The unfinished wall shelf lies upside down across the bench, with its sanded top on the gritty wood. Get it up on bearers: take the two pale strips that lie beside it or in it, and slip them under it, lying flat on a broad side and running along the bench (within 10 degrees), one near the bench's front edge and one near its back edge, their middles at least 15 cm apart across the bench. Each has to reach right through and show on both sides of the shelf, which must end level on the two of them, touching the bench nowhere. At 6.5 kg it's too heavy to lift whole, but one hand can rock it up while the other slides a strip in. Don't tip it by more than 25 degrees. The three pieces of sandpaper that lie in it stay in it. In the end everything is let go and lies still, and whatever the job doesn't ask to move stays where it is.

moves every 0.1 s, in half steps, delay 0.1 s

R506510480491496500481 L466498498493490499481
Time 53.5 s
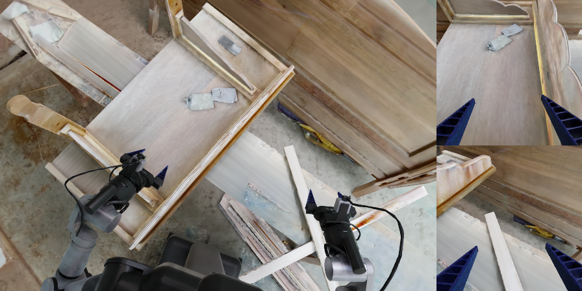C580 R609760254506558581600502491103e598731134 L455761284549557567581498442104e396734179

R513520461482494500482 L433496498488480499481
R522534434474492497490 L395500492482468500489
R523542418470488497500 L374504482476460500500
R524546409467488496500 L365510471472456502500
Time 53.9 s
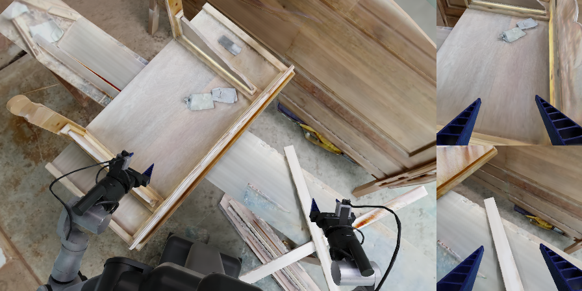C580 R612767239501573569600499500086e602723130 L433761281533567567593490465085e394729175

R521544408469490495500 L369512462472454502500
R516542406468490497500 L372520454472450502500
R516540406468488497500 L377524450470450503500
R516536408467488496500 L381530445468448502500
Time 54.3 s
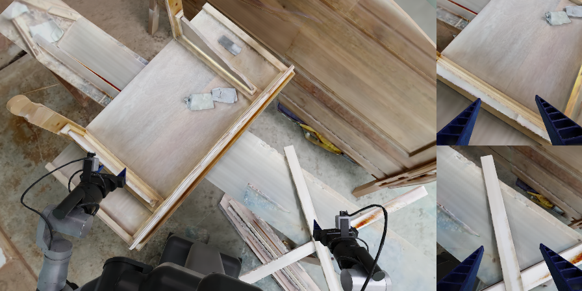C580 R615775221497586550599497510086e604715125 L407766272509581558599487503085e391724172

R515536405465488497500 L384530446469446499500
R515534405463486496500 L393534447468446497500
R515536405460486495500 L396536449468446497500
R513536419463486496500 L406540451468446497500
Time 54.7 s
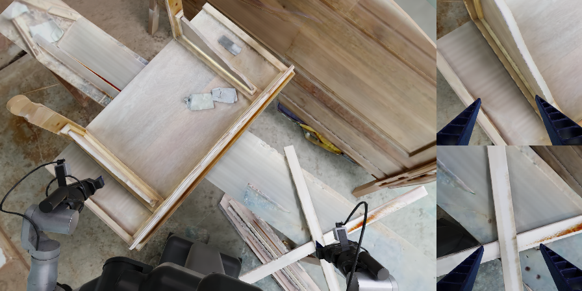C580 R618781204497596528598498519086e607709124 L388772262493591541591489539085e389721173

R511536430468488497500 L412544455469446495500
R507534459479492499500 L427558462471450494500
R503532479488496499500 L432568468472450493500e483486543
R503518492 L460562481481468493500e486488531
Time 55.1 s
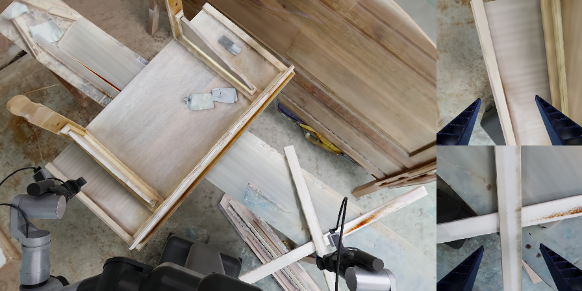C580 R619789194497599512597500525086e609706126 L372783254486598517569498572085e386719179

R501504497 L480554490490486498500
L496530495497494499500
L499510498
hold
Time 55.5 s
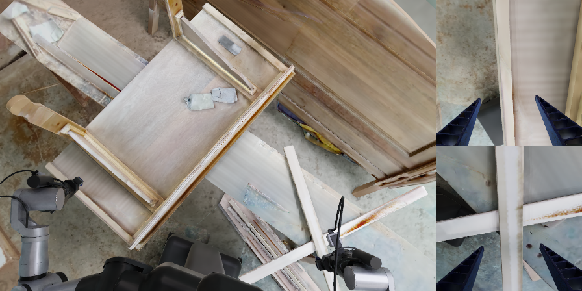C580 R619789193497599511597500526086e609706126 L370790252487598512565500576085e385719182

hold
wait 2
R501516502502500499490 L498524501500500500489
R502530504502500499490 L497548499500500500489
R498540501501500502494 L502560495497500499493
